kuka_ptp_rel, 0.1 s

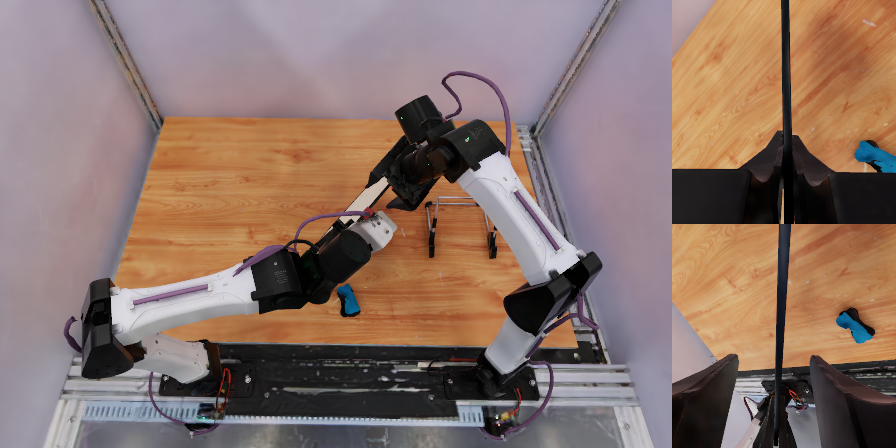R joints 33 99 114 -75 -1 70, 309 -61 279, 40 30 -87, -49 -73 -48, 55. L joints -71 75 67 -28 -42 5, 221 19 249, 82 -35 -45, -54 -71 -45, 5. Camera -169 29 956, 51 0 -86, 1 -100 0

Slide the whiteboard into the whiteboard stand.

R: PTP_REL {A1 0.04, A2 0.01, A3 -0.77, A4 0.78, A5 0.02, A6 0.03}
R: GRIP(55.0)
L: PTP_REL {A1 0.08, A2 -0.06, A3 -0.03, A4 0.09, A5 0.13, A6 0.08}
L: GRIP(0.0)
